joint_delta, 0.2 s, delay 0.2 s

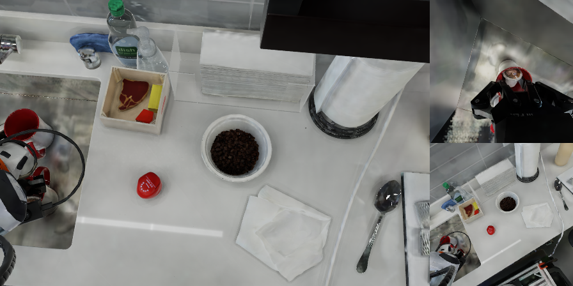R joints 31 30 1 -148 -13 179 17, 338 231 -79, 0 0 -100, -44 90 0, 41. Camera 228 -235 948, 28 3 -96, 13 -99 0

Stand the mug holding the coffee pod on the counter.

R502499498499494502509509
